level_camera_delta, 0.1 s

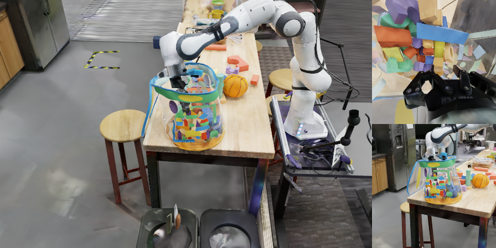R 4 845 1176, 25 88 -40, 21 -45 -87, 63. Camera 988, 0 61 79, 100 0 0

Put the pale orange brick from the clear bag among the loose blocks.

R502509499500499502501
